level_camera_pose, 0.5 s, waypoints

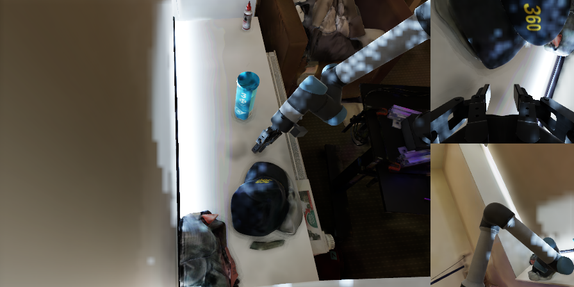R 160 900 442, -56 70 -44, -55 -71 -43, 34. Camera 975, 0 89 46, 100 0 0
R540725361444570456445429457034

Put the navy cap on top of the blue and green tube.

R539728360444570456445429456009
